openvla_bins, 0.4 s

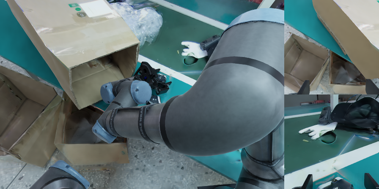R 105 -83 875, 74 -25 63, 57 74 -36, 82. L -406 -96 395, -10 -2 99, 99 -4 10, 88. Camera 756, 4 -46 -88

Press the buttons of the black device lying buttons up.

120 123 91 103 85 99 125 128 128 128 128 128 128 255
